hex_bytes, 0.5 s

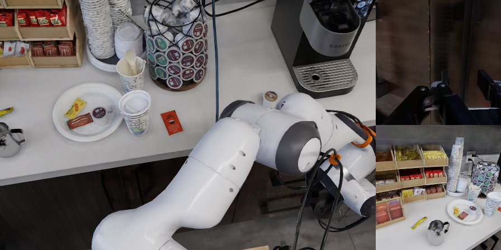R 418 1227 704, -17 58 80, -12 -82 57, 43. Camera 1107, 0 83 55, 100 0 0

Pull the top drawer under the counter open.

7FF7FD7FC80080080084D
